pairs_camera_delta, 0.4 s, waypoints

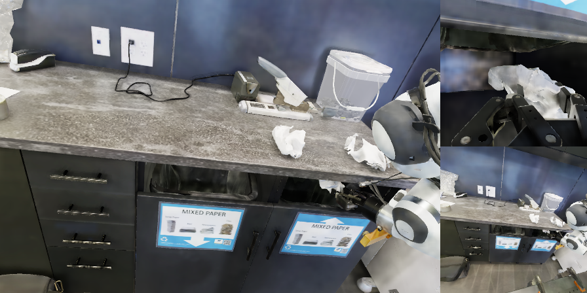R 422 159 962, -46 -28 84, -89 10 -45, 45. Camera 451, 18 -83 -53

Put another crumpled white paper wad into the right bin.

position x=-1 y=-6 z=+17 rotation rx=+2.3 ry=+1.1 rz=-0.1 grip=-36
